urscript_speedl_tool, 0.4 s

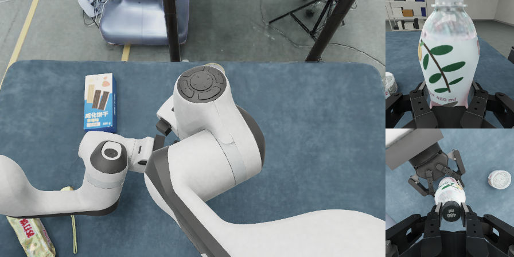R 10 648 212, 0 100 1, 62 -1 79, 28. L 10 785 209, 93 33 -13, -13 -1 -99, 61. Camera 867, -1 92 40, 100 1 0

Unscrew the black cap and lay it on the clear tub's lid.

speedl(in_tool([-0.001, 0.000, -0.049, 0.01, 0.00, 0.00]), a=5) # right
rq_move(255) # right
speedl(in_tool([0.000, 0.000, 0.000, 0.00, 0.00, 0.00]), a=5) # left
rq_move(191) # left
